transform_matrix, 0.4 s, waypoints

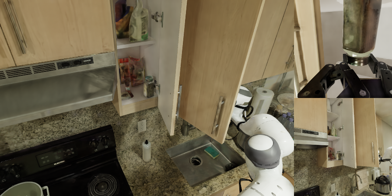R 709 -563 731, 90 -44 -5, 44 90 0, 44. Camera -134 267 1282, 75 -36 -55, -44 -90 0
matrix: -0.042 0.437 0.898 0.709 0.018 0.899 -0.437 -0.563 -0.999 -0.002 -0.046 0.731; gripper: 0.044

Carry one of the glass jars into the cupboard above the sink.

matrix: -0.033 0.496 0.868 0.757 0.014 0.868 -0.496 -0.558 -0.999 -0.004 -0.035 0.721; gripper: 0.003
